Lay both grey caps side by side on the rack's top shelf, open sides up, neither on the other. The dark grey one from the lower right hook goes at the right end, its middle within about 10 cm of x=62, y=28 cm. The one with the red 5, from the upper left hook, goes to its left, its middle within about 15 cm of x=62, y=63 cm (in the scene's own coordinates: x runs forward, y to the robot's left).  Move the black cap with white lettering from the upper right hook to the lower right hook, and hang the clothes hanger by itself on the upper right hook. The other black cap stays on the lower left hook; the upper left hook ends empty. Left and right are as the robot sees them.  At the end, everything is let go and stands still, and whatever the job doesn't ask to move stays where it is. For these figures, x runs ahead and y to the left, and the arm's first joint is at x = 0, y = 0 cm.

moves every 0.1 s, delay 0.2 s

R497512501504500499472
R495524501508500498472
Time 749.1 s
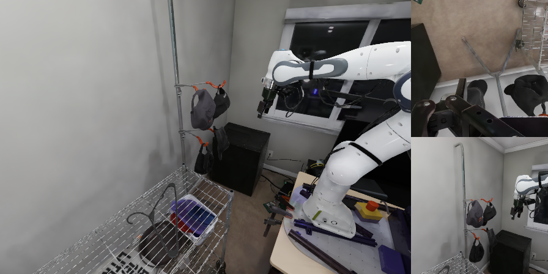C531 R582605481492599507434500425088e660535380

R490549503517500497475
R487568503524501495486
R486584501529501495500
R487591499531500495500
R488585500529500496500
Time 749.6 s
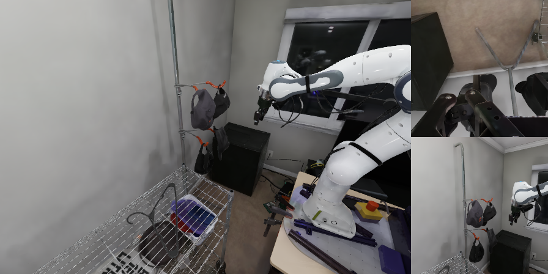C531 R576622483496596526434518427061e657535380

R489577501525500497500
R488563505519501499500
R487553508516502501500
R485546511513502503500
R483542513512503504500
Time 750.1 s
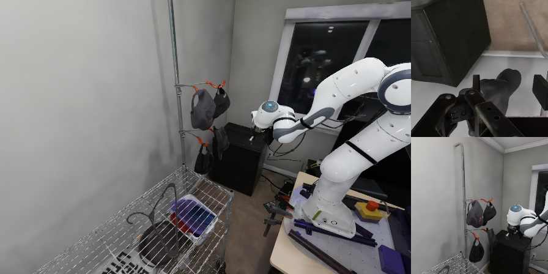C531 R572650482502582557436545437061e644534382

R478543517512503506500
R474546520512504507500
R468556527514506510500
R462566532515507512500
R454577538514508518500
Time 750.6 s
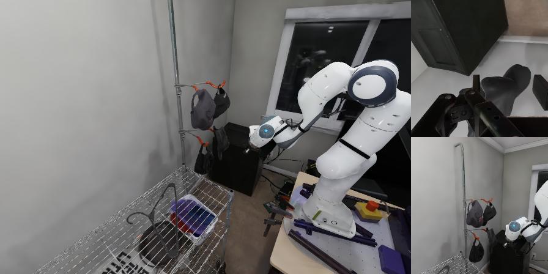C531 R569666485501571571432552448061e631536400

R447585541514509522500
R442589546512510526500
R441591549510511528500
R443590553509511530500
R445588556510512530500
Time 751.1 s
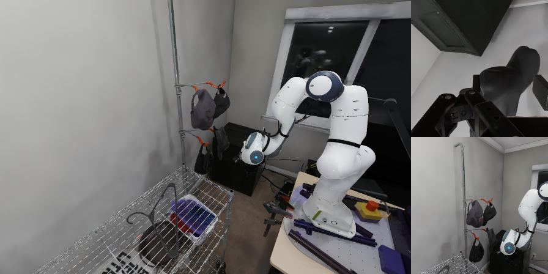C531 R556688497494556583417544464061e617549429

R451579552509511528500
R455570547509510525500
R464554537507507519500
R471539530507505515500
R480521520505503509500e494540512
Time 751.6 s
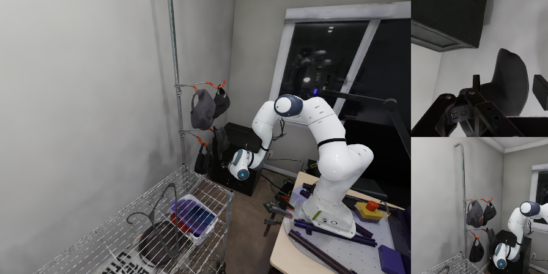C531 R539718514488543589403513480061e603581452

R487508514504502505500e499523508
R492501509503501503500
R495497507
R497497506
R499497505
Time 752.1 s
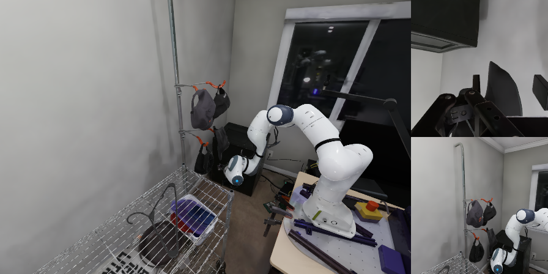C531 R535724518487539591402507483061e600593456

R500499504
R500500502
hold
hold
hold
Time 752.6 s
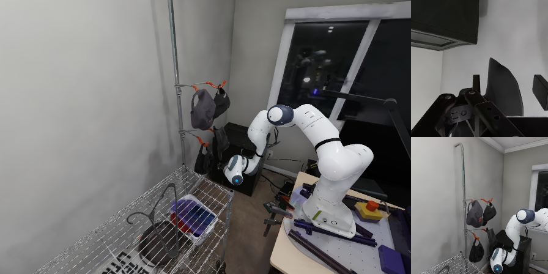C531 R534723519487538592401506484061e601594456

hold
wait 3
R497502509501503499500
R494505517502506499500
R492507527502508499500
R490510532502510499500e496532505
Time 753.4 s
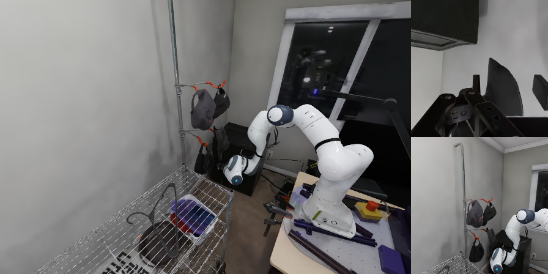C531 R534723521488537592401505485061e601596457

R491509533502508498500e498530506
R492507532501507498500
R496507528499505498500
R498505525498504498500
R499505516497502498500
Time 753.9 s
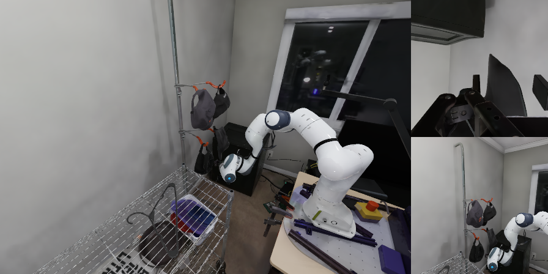C531 R530723531494533594400505492061e600602458

R499505508497501498500
R498505502497501499500
R498505499497500499500
R498505498497500499500
R499505499497500499500
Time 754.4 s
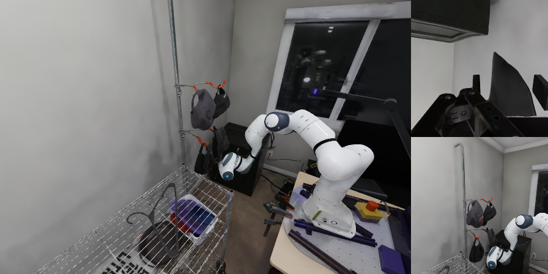C531 R530723537496532595400505494061e601605459

R499504499497501499500
R500503500
hold
R500501500499500499460
R501500499500500500460
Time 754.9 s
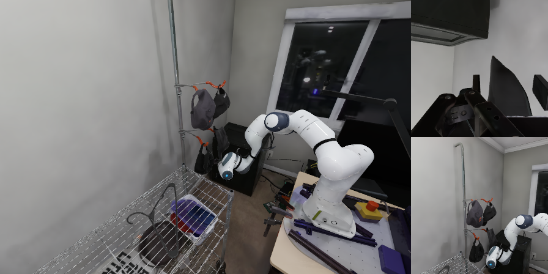C531 R530725537497534594400506494061e601605459

R501500499500500500460
R501500500500500500460
R501500500500500500463
R501499500500500500473
R501499500500500500483
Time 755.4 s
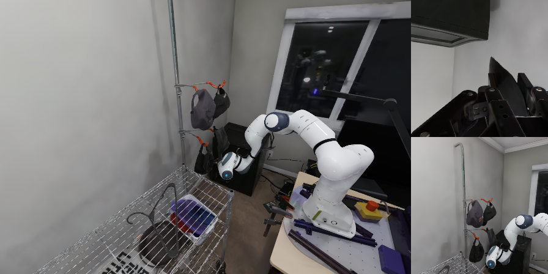C531 R530725537497535594400506494017e601605459

R500499500500500500490
R500499499500500500490
R502490499500500500490
R505480500
R517474502
R529468503
